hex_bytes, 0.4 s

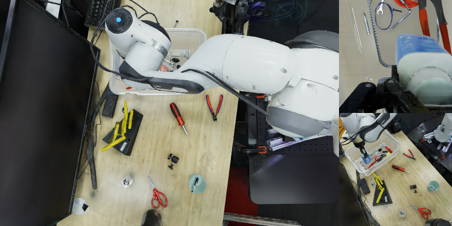R -139 880 253, -2 100 -1, -13 -1 -99, 59. Camera 1029, -1 100 5, 100 1 0

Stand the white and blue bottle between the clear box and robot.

8067FE7327ED8077FEC9F
